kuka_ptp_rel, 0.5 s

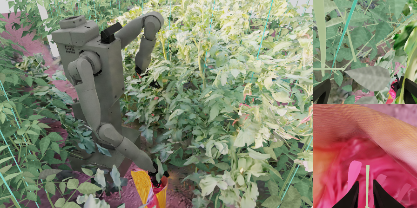R joints -26 -21 58 36 -21 -31 18, 521 -245 206, 16 7 -98, 61 -79 4, 19. L joints -51 188 -8 -150 -117 -47 65, 367 233 781, 78 -4 -62, 26 -89 38, 89. Camera 882 -1287 1715, -28 78 -56, 94 33 0

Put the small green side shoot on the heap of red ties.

R: PTP_REL {A1 -0.28, A2 -5.09, A3 5.09, A4 9.70, A5 4.87, A6 0.28, A7 3.96}
R: GRIP(20.4)
